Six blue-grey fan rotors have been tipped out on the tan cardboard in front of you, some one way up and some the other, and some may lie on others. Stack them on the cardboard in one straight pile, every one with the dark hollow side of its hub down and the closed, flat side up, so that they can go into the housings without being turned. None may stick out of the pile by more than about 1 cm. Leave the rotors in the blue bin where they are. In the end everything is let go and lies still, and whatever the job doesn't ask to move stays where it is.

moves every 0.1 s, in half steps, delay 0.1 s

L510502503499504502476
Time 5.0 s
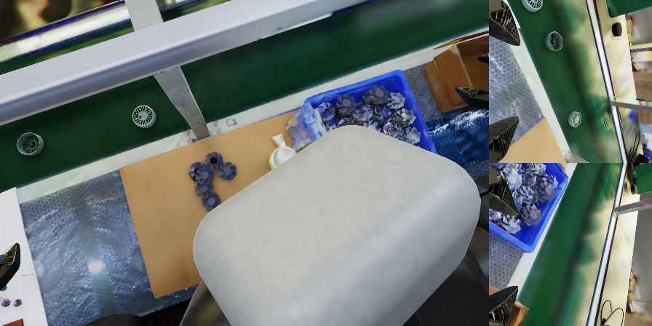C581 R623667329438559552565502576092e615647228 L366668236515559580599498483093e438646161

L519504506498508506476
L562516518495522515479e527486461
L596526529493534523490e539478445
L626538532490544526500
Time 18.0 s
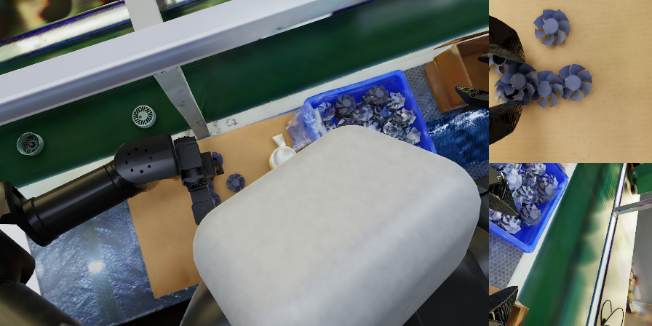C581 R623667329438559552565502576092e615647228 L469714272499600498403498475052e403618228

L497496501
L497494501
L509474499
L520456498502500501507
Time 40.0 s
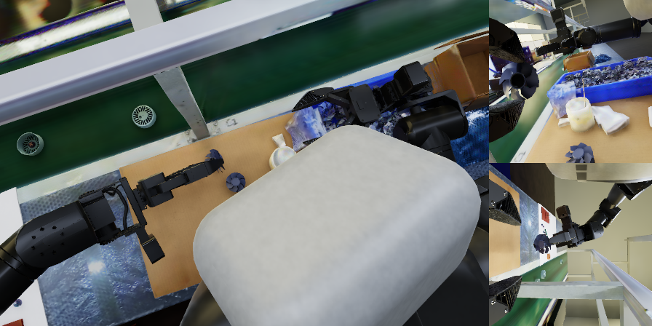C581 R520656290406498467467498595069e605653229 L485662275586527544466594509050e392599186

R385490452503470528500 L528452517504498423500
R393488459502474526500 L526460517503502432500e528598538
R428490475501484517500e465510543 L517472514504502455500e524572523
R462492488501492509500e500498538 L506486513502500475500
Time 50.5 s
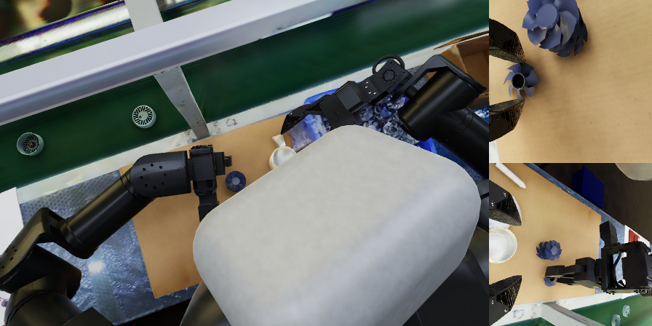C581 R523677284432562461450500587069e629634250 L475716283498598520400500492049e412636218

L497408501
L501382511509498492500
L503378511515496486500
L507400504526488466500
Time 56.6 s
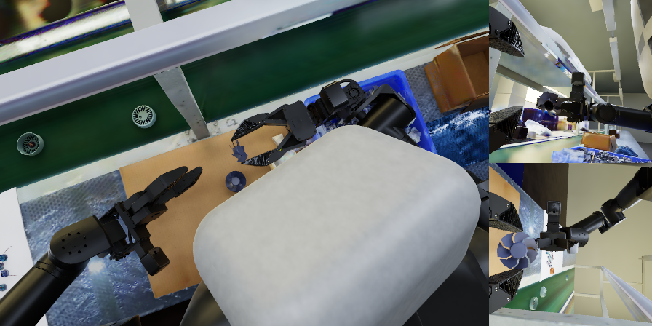C581 R492663278410515458457495590050e609651244 L471655271577472557526596513067e397614181

R495590490543486426500 L486508491
R494590487543486426500 L497506495
R492582485537484430500 L503502497
R489572482533484437500 L503502497
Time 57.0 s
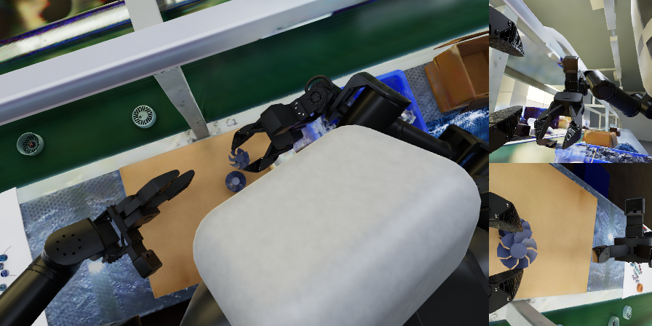C581 R493685278439571465449498586050e607647263 L468657270577473557525596512067e396613181

R489546488524488459500 L503502497
R491524489513490479500 L503502497
R497512501505496491500
R496502501
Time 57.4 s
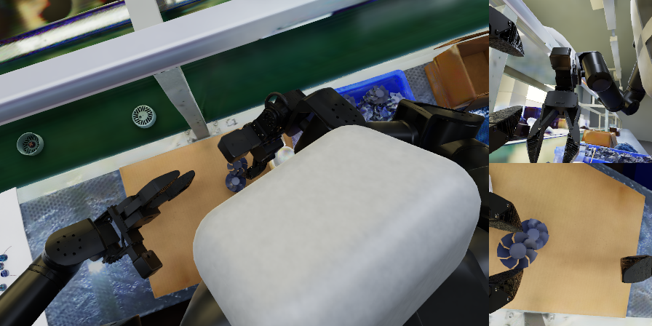C581 R492694276462588473443501582050e594645278 L468657269577473557525596512067e396613180

hold
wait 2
R498502493
R497506484
R495514465501500503500
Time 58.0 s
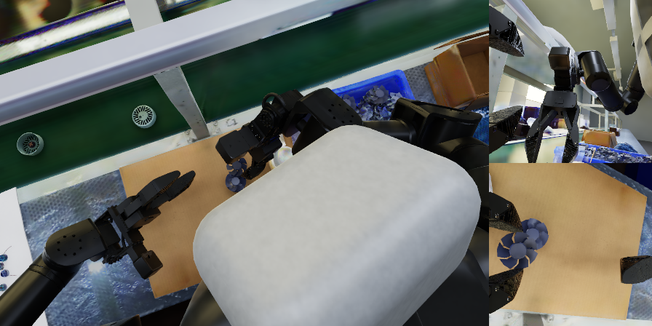C581 R492694275462589473443501582050e593645278 L469657269577473557525596512067e396613180

R494522446
R498522449
R496516465
R498516487
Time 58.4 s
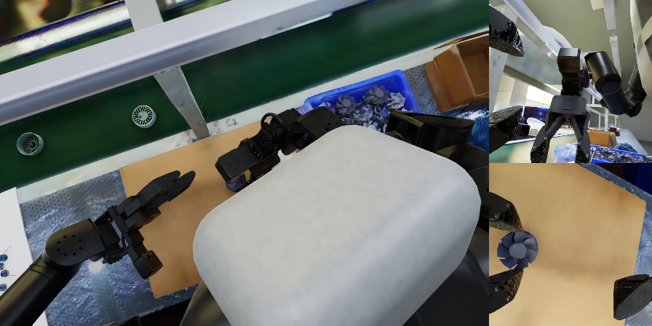C581 R491698268462588473443500582050e593647275 L469657269577473557525596512067e396613180

R500520494
R503518499
R502512501
R501506503
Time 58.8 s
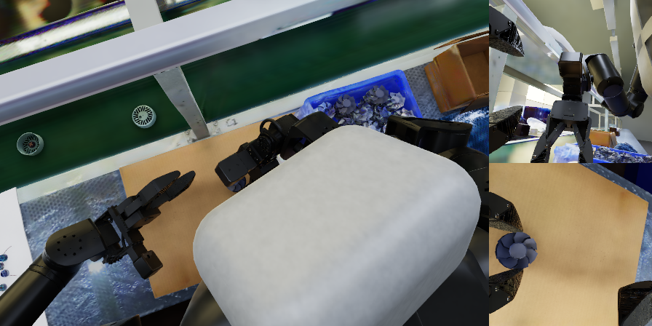C581 R490701266462588473442500582050e593648273 L469657269577473557525596512067e396613180

hold
hold
hold
R502502501499500502518
R502500501499500502518
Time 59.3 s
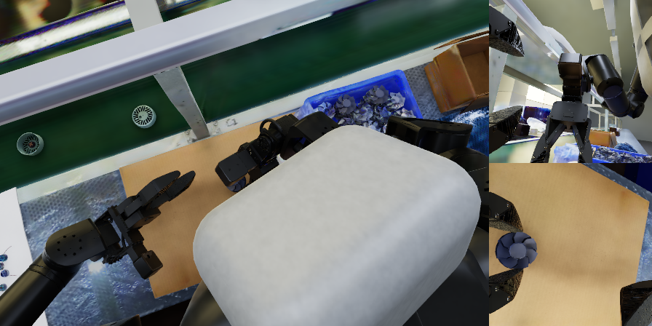C581 R490701266461588473442500582051e593648273 L469657269577473557525596512067e396613180

R502500501500500500514
R500500500500500500506
hold
hold
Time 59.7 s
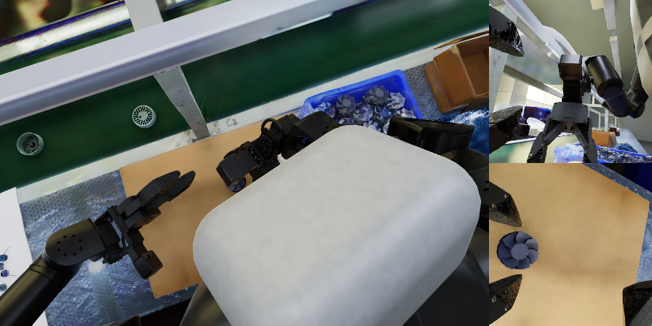C581 R491701266461588473443500582066e594648273 L469657269577473557525596512067e396613180

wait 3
R498498499
R501484503
R505470504
R515450513499500502500
R525440521499502504500
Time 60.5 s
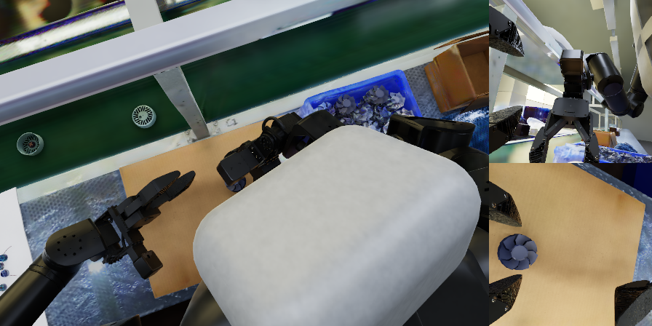C581 R491697266461588472442500582067e596647273 L469657269577473557525596512067e396613180

R549440537493506515500
R572446544488506524500
R600456562483512526500
R608456564479514531500
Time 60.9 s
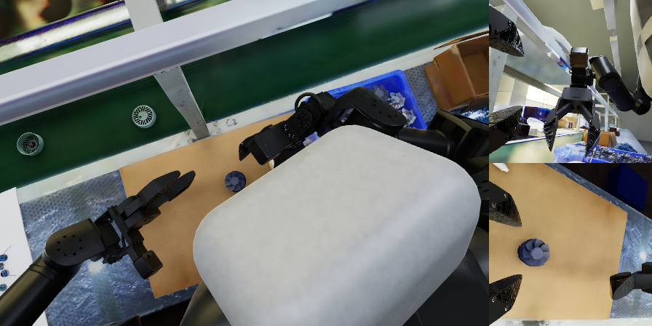C581 R502685272450580466443499582067e611642268 L469657269577473557525596512067e396613180

R606466568481514527500
R600476562483512522500
R566486538488508511500e529484455
R539498523495506503500e509498471
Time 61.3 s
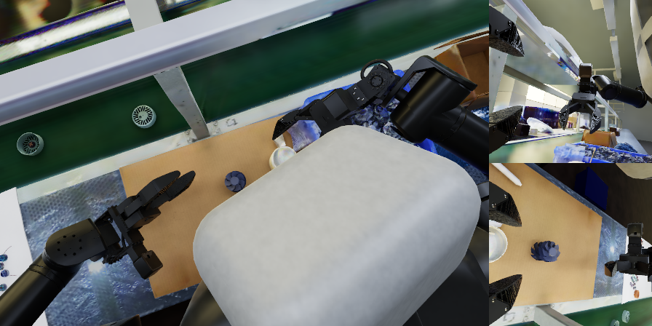C581 R520677282434563460448499586067e629632254 L469657269577473557525596512067e396613180

R509496505
R505502504
hold
hold
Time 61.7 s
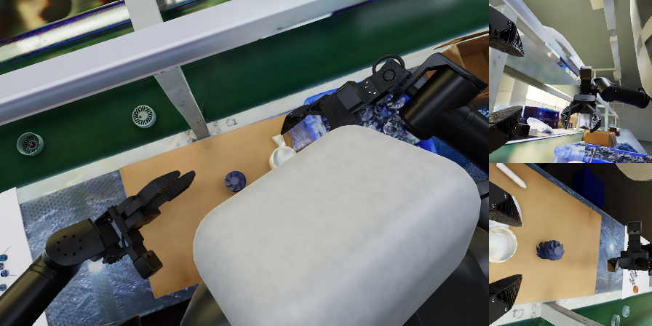C581 R523677284432562461450500586067e630632252 L469657269577473557525596512067e396613180

hold
hold
hold
hold
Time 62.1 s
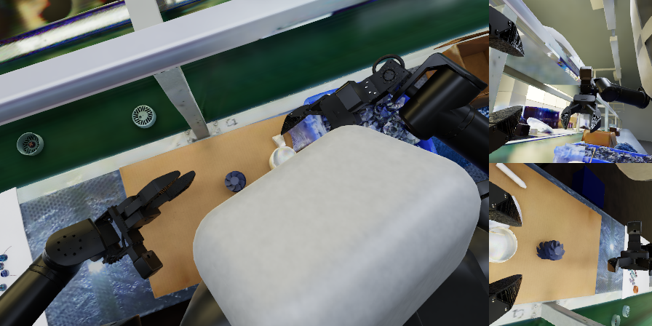C581 R523677284432562461450500586067e630632252 L469657269577473557525596512067e396613180

hold
hold
hold
hold
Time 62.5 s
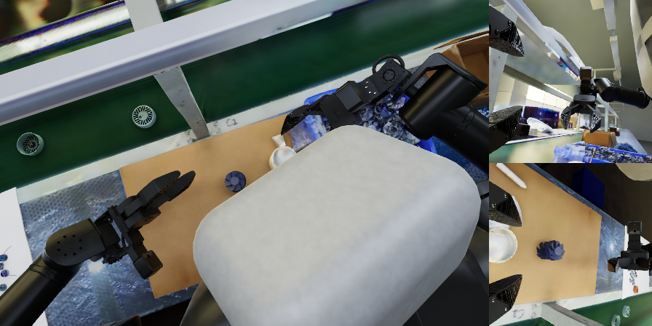C581 R523677284432562461450500586067e630632252 L469657269577473557525596512067e396613180

hold
hold
hold
hold
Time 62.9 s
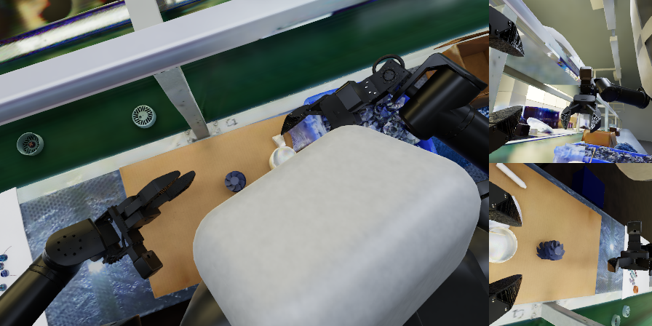C581 R523677284432562461450500586067e630632252 L469657269577473557525596512067e396613180

done
